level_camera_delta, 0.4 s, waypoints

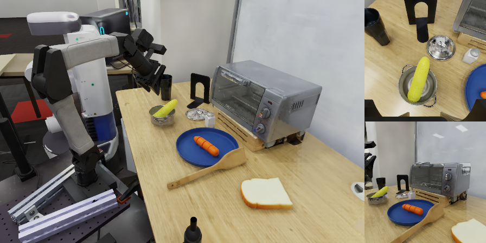R -120 378 860, 41 76 50, 77 0 -63, 49. Camera 562, 0 52 86, 100 0 0

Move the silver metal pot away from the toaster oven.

R470601582472491521485
